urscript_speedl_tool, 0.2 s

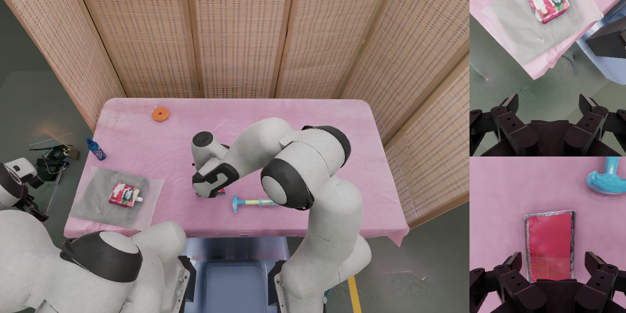R -88 1078 508, 1 100 -1, 10 -1 -100, 85. L -601 840 304, 0 100 0, 74 0 -68, 85. Camera 1131, 1 86 51, 100 -2 0

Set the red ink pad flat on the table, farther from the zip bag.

speedl(in_tool([0.000, 0.000, 0.000, 0.00, 0.00, 0.00]), a=5) # right
rq_move(1) # right
speedl(in_tool([0.000, 0.000, 0.000, 0.00, 0.00, 0.00]), a=5) # left
rq_move(0) # left
